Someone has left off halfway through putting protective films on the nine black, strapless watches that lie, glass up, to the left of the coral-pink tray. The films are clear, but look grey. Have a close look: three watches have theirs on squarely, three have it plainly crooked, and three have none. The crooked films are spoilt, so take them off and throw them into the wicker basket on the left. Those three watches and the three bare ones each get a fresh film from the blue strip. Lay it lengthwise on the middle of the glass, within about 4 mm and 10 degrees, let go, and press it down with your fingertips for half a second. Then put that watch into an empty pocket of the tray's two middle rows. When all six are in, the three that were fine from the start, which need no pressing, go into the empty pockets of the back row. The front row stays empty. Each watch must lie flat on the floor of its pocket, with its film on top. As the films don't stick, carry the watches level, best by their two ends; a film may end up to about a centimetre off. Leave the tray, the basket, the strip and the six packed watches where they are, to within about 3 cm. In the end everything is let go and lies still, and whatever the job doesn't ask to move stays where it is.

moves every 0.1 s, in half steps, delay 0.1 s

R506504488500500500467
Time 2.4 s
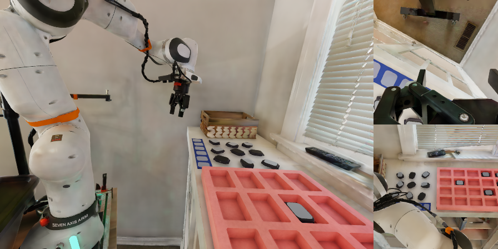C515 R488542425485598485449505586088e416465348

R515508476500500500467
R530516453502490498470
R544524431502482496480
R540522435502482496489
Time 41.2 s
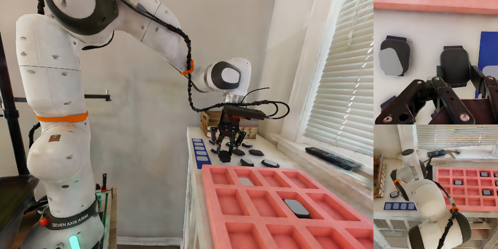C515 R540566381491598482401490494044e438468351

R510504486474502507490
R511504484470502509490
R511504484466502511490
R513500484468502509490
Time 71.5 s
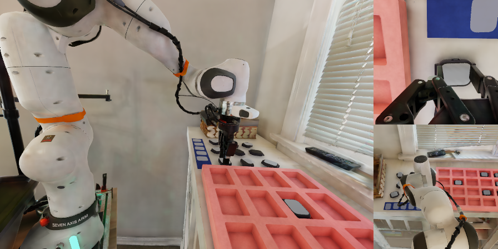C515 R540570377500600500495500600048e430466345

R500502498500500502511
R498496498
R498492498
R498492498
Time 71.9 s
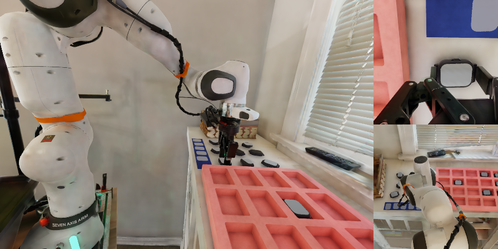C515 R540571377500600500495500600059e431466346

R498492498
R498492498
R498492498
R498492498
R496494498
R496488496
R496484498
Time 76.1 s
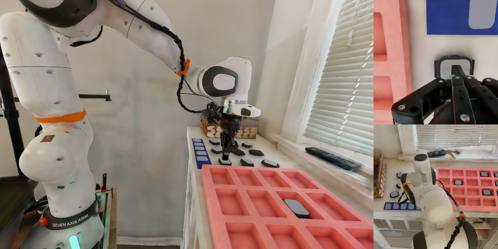C515 R541568377499600500495500600000e430466346

R500490498500498500540
R500494498500498500540
R500496498500496500540
R500500498500496500540
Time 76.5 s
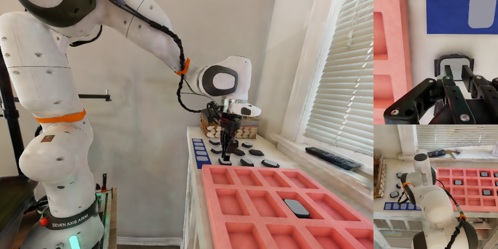C515 R541568377500600500495500600025e430466346

R500502498500496500538
R500508498500496500530
R500512498500494500521
R500518498500494500512
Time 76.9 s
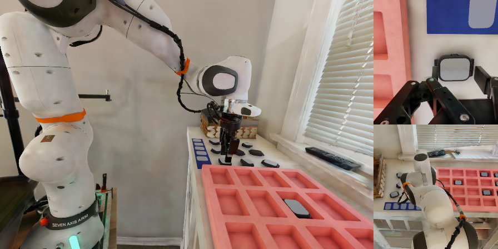C515 R541568377500600500495500600064e430466346

R502522498
R502522498
R502522498
R502518498
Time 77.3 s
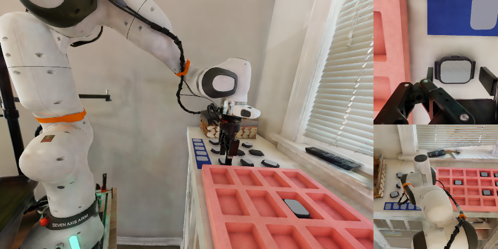C515 R541570377499600500494500600067e431466346

R502514498
R502510498
R504508498
R504508498
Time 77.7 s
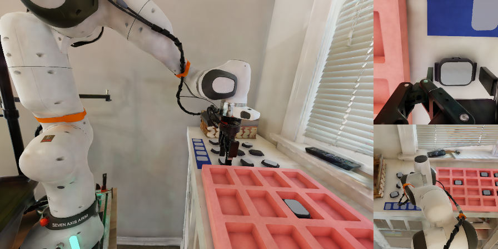C515 R541571377499600500494500600067e431466346

R502508500
R502506500
hold
hold
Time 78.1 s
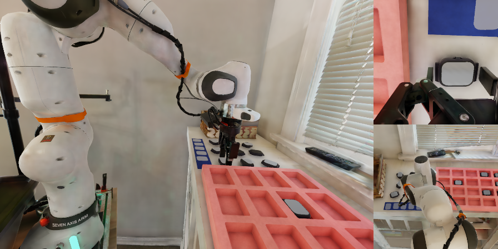C515 R541572377500600500493500600067e431466346

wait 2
R500496500500502500500
R500496500500504500500
R500496500
R500496500
R500498500500504500488
R500500500500504500488
R500502502500504500491
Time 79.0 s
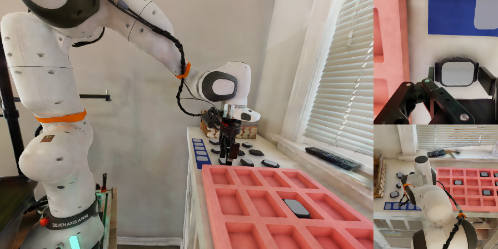C515 R541572377500600501493499600056e432466346

R496504500
R496506500
R496506500
R496504500498502500460
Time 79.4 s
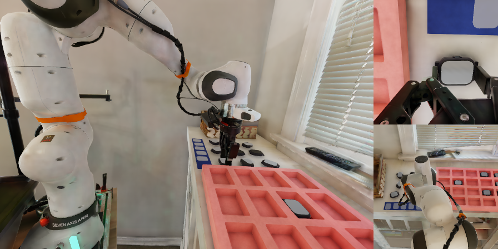C515 R541572377500600501494499600055e431466346

R496504500498502500460
R496504500498500500460
R496506500498500502460
R496504500498500500460
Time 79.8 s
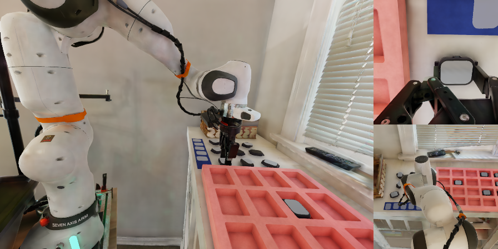C515 R541571377500600501494499600052e431466346

R496504500
R496504500
R496504500
R496504500
R496504500
R496504500
R496504500
R496504500
R496504500
R496504500
R496504500
R496504500
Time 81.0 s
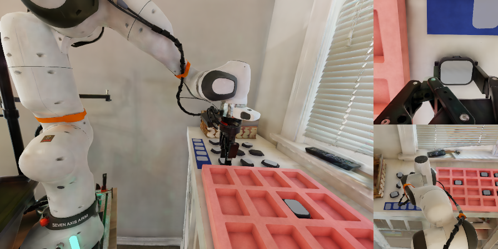C515 R541571377500600500495500600052e431466346

R496504500
R496490500
R496476500
R498446498
R498416498
R505402474
R514396450
R522418423500502502490
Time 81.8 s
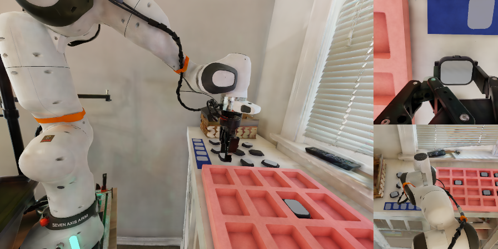C515 R541563376500600500495500600052e429466345

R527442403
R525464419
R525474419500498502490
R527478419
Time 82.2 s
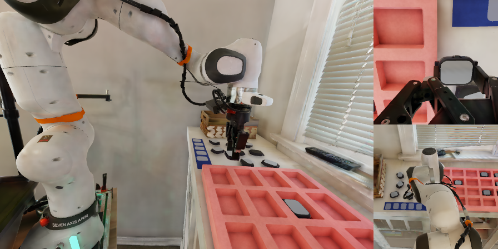C515 R544559364500600500498500600052e427466343

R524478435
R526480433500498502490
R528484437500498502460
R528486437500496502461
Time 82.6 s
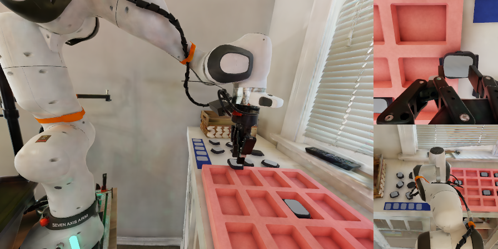C515 R545558355501600500499500600030e427466342

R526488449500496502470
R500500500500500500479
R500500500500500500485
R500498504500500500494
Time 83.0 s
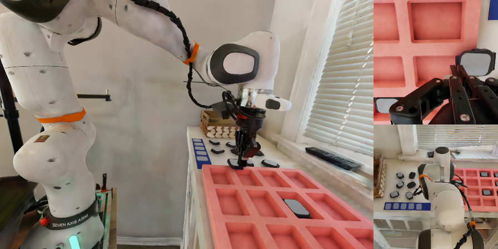C515 R545560351500600500500500600000e428466342

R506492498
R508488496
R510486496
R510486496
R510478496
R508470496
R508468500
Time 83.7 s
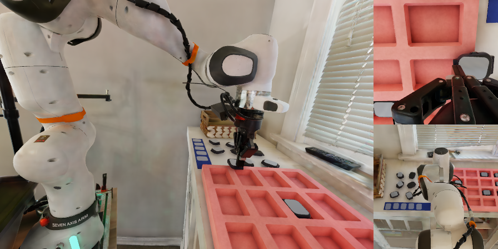C515 R545560352499600500500500600000e428466342

R504466504
R502472512500490498540
R499478522500480500540
R497482528500480500540
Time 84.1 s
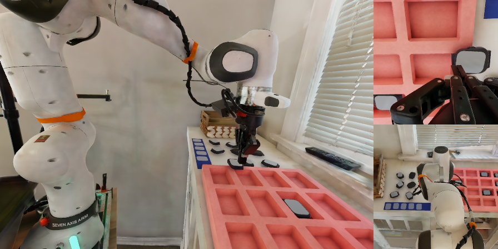C515 R546557353502600500498500600012e427466342

R497486528498484502540
R497488524500490502540
R499488520500492502538
R500490514500494502529
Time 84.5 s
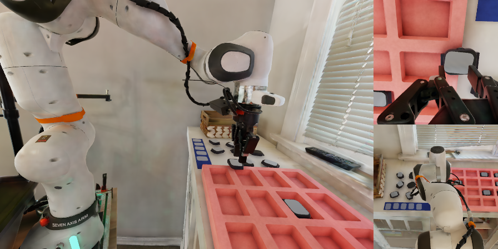C515 R546557357502600500493500600047e427466342

R500492510500496502520
R502498506500496502512
R502502504
R502508502
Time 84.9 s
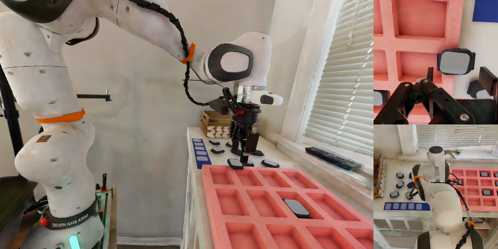C515 R546557358502600500493500600067e427466342

R500512502
R500518502
R502520502
R504514502
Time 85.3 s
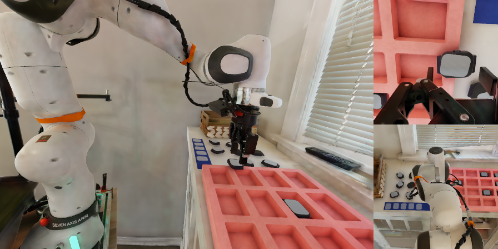C515 R545559358501600500492500600067e428466342

R504512502
R504508502
R504506502
R506506502
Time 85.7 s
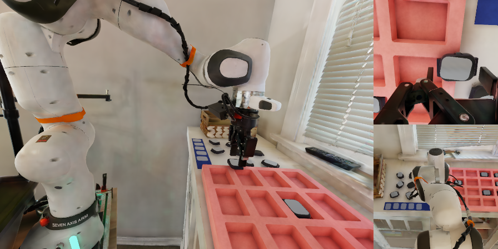C515 R545561358501600500492500600067e428466342

R506504502
R506502502
R506500502
R506500502
R506500502
R504500502
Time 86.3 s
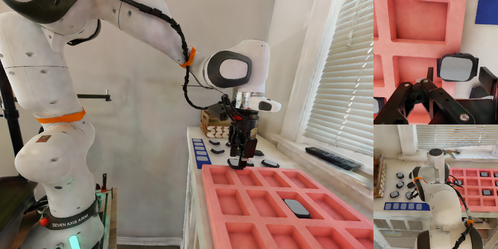C515 R545561358501600500492500600067e428466342

hold
hold
hold
hold
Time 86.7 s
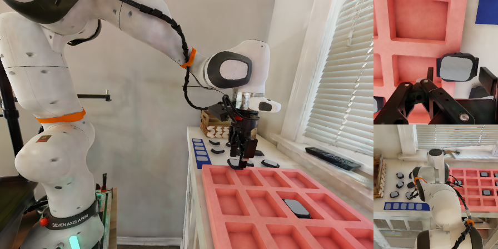C515 R545562358501600500491500600067e429466343

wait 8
R494502502
R490504504
R490508504
R490510504
R490510502
R490510502
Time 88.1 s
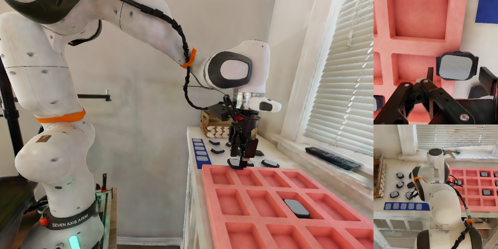C515 R546562359501600500491500600067e429466343

R490508502
R490508502
R490506502
R490506502
R492506502
R494502502
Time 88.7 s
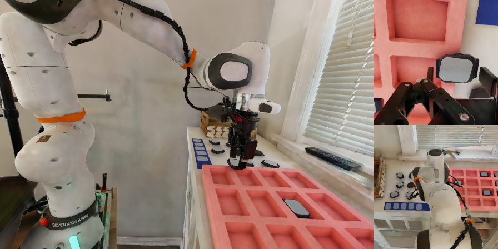C515 R545563359500600500491500600067e429466343

R496500502
R496496502
R496494500
R496496500
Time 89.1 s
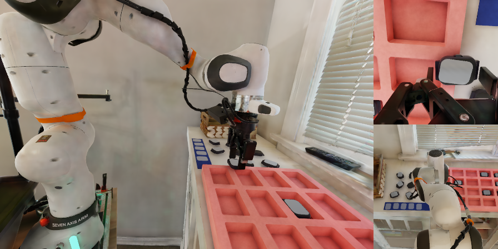C515 R545563359500600500491500600067e429466343

R498496500
hold
hold
hold
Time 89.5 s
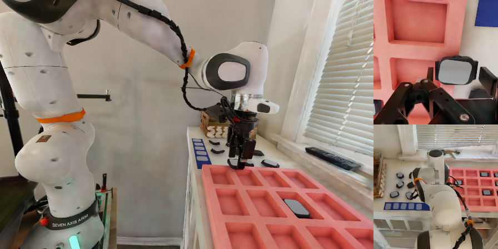C515 R544563359501600500491500600067e428466342

hold
R500504500500502502488
R500506500498502502488
R500510500498502502491
R500512500
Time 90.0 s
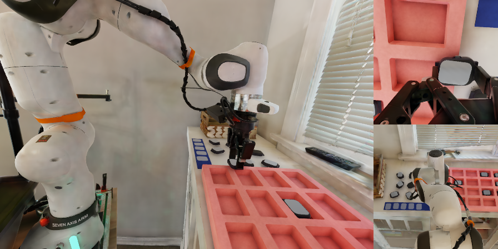C515 R544563359501600500491500600055e428466342

R502510500
R502510500
R502510500498502502460
R502510500498502502460
R502512500498502502460
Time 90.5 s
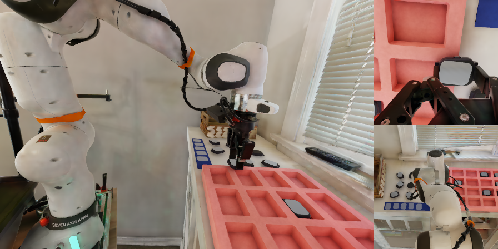C515 R544563359501600501491500600052e428466342

R502512500498502502460
R502512500498502502460
R502512500
R502512500
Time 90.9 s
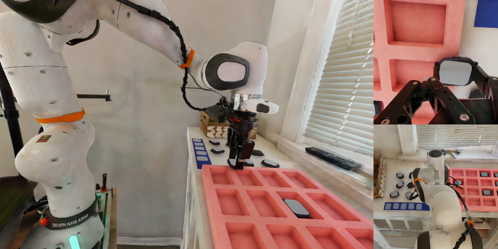C515 R544563359501600501492500600052e428466342

R502512500
R502512500
R502512500
R502512500
R502512500
R502512500
R502512500
R502512500
R502512500
R502512500
R502504500
R500494500
R500488500
R500484500
R500480500
R500478500
R500478500
R500478500
R500478498
R500478498
R502480496
R502484496
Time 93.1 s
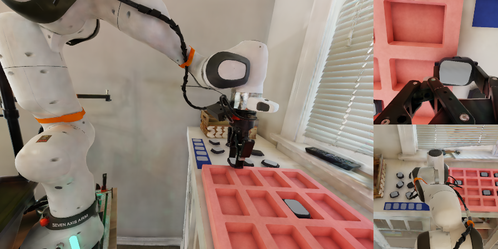C515 R544561359500600500492500600052e428466342

R500492496
hold
R498502496
R498502496
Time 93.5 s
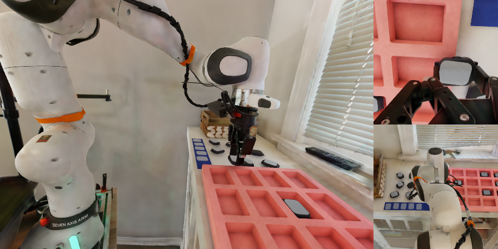C515 R544559359500600500492500600052e428466342

R500502496
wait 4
R504502488
R509502478
R513502464500504500490
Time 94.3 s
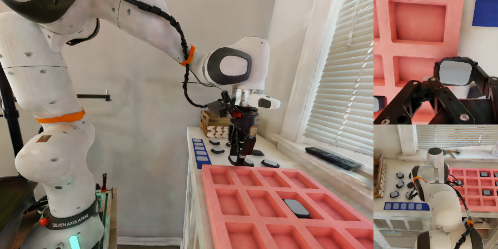C515 R544559358500600499492501600052e428466342

R517502455
R522502449
R526502449502502500490
R523502463
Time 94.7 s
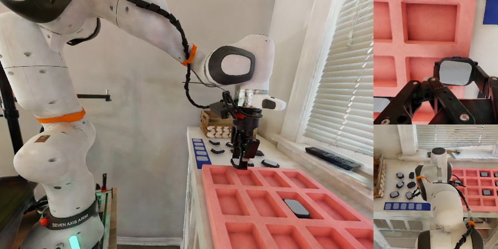C515 R545560353500600499495501600052e428466342

R525502467
R523502471502498500490
R523502473
R521502477
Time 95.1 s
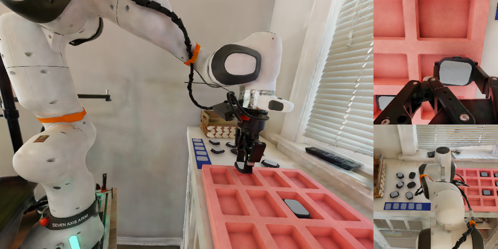C515 R547560348500600499497501600052e429466342

R519504481502498500490
R519506481
R519508483
R516510487502500500490
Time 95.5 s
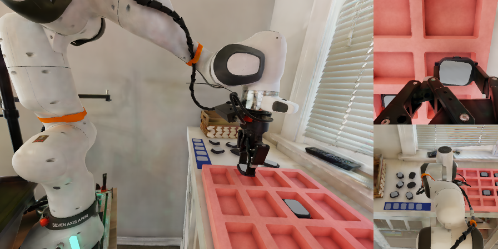C515 R548560346500600499498501600052e430466342

R516512489
R516512493
R516510493
R516508495
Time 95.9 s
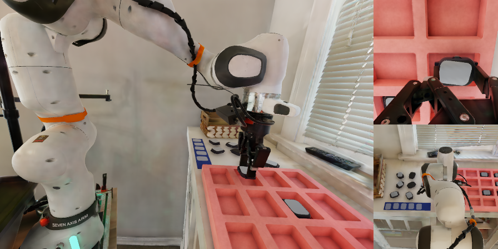C515 R548562345499600499499501600052e431466342

R516506495
R518504495
R518504495
R518504495
R516502497
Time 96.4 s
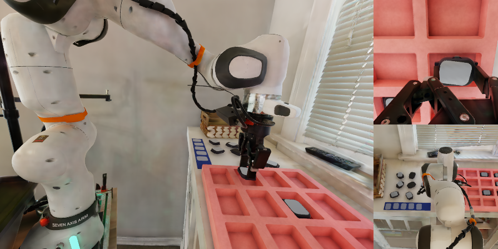C515 R548562344499600499499501600052e432466342

R512502500
R506500504
R502500506
R500500506
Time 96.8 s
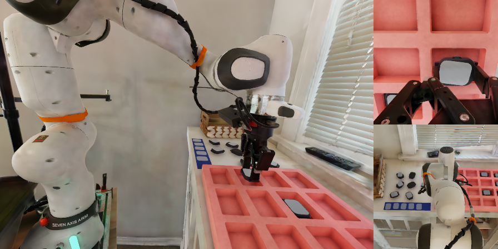C515 R550562344500600499498501600052e433466342

R498500504
hold
hold
hold
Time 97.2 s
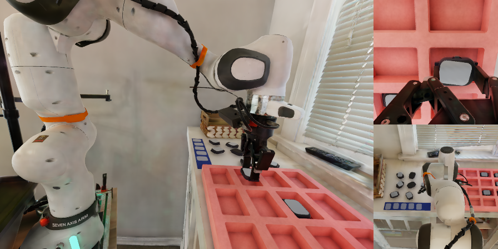C515 R550562344500600500498500600052e433466342

R500504502500502500490
R500506502
R500512502
R500518502
R498522502
R496524502
R494524502
R492524502
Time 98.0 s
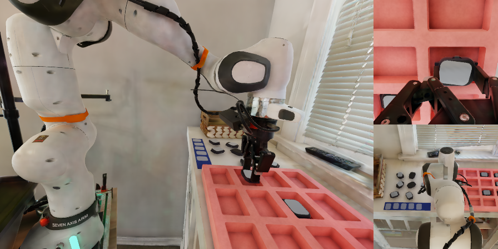C515 R551564344500600500498500600052e434467342

R492526502
R492528502
R492528502
R492528502
R492528502500504500514
R492528502
R492528502
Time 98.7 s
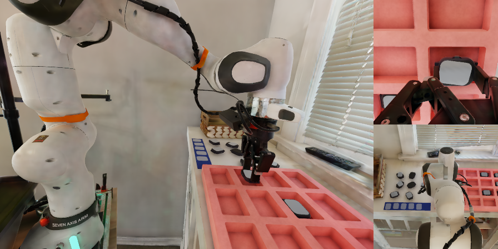C515 R551564344500600500498500600058e434467342

R490524500500502500496
R492512500500502500490
R500500500500500500500
R500500500500500500509
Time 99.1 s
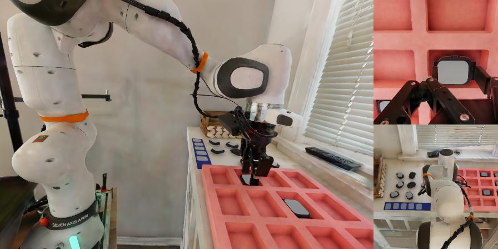C515 R550567344500600500498500600055e434467343

R502494500500500500510
R502494500500500500509
R502494500500500500507
R502492500500500500507
